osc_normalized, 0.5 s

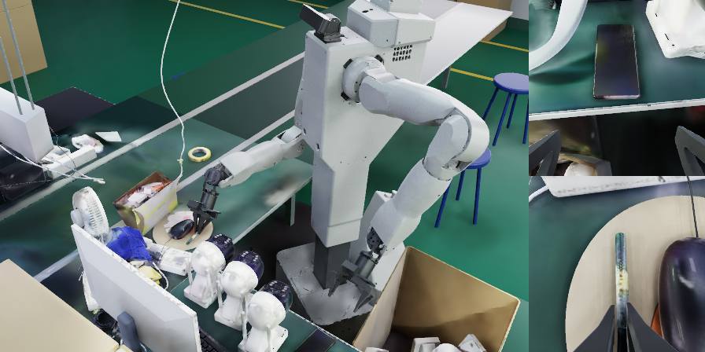R 607 60 20, 49 44 -75, 67 -75 -1, 9. L 292 609 92, 71 37 -60, 46 -89 0, 89. Camera 888 1561 1298, -28 -78 -56, -94 34 0

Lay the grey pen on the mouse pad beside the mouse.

[0.003, 0.013, -0.027, 0.002, 0.001, 0.003, 0.46, 0.000, 0.000, 0.000, 0.000, 0.000, 0.000, -1.00]
